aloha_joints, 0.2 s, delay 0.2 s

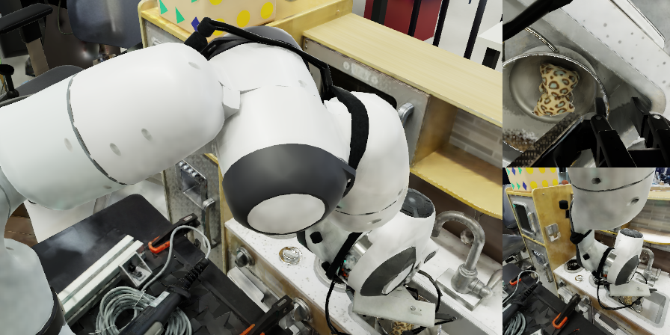R joints -38 63 18 -103 -33 164 -38, 575 -154 76, 7 9 -99, -65 76 3, 27. Camera -3 -491 958, 48 61 -63, 79 -62 0
[-0.665, 1.095, 0.311, -1.794, -0.577, 2.856, -0.670, 0.32]

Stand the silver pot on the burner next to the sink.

[-0.630, 1.175, 0.286, -1.710, -0.588, 2.883, -0.668, 0.33]
